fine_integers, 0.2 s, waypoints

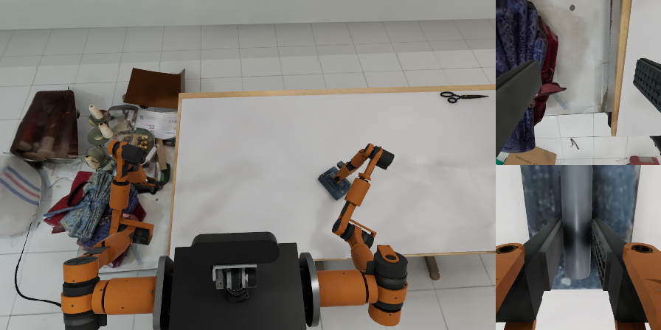R 520 -471 74, 9 7 -99, 53 -85 -1, 23. L 450 396 184, -3 1 -100, -2 -100 -1, 72. Camera -82 -19 1359, 48 -2 -88, -4 -100 1
51971,-47056,7400,-29795,-8500,-1681,2276,45041,39608,18402,-31317,369,398,7212

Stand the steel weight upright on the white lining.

52318,-47069,8473,-29848,-8392,-1648,5537,45041,39609,18391,-31314,362,406,7212
